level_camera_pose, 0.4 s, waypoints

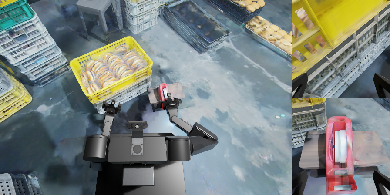R 165 1091 553, -7 57 82, 99 -8 14, 99. L -282 1153 559, -1 37 93, 94 32 -12, 99. Camera 1445, 0 89 46, 100 0 0
R541773388493557582599492514099 L430788390499537593594532488099

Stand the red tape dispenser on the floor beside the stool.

R541769393488565575598496520099
